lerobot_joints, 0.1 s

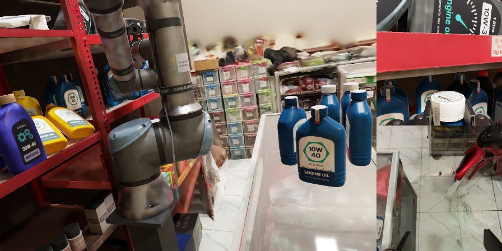R joints -73 -54 -112 -77 81 15, 376 -456 408, 46 -2 -89, -1 -100 2, 87. L joints -60 -93 -132 45 126 -1, 435 673 411, 40 92 0, 92 -40 0, 41. Camera -551 8 391, 89 36 -28, 32 -93 -16
{"right_j1.pos": -72.8, "right_j2.pos": -53.9, "right_j3.pos": -112.4, "right_j4.pos": -77.5, "right_j5.pos": 81.0, "right_j6.pos": 15.1, "right_grip.pos": 100, "left_j1.pos": -59.5, "left_j2.pos": -93.4, "left_j3.pos": -131.8, "left_j4.pos": 44.9, "left_j5.pos": 126.2, "left_j6.pos": -0.7, "left_grip.pos": 47}

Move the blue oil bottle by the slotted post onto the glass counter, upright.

{"right_j1.pos": -72.8, "right_j2.pos": -53.9, "right_j3.pos": -112.4, "right_j4.pos": -77.5, "right_j5.pos": 81.0, "right_j6.pos": 15.1, "right_grip.pos": 100, "left_j1.pos": -60.2, "left_j2.pos": -91.8, "left_j3.pos": -133.0, "left_j4.pos": 44.4, "left_j5.pos": 123.9, "left_j6.pos": -0.7, "left_grip.pos": 1}
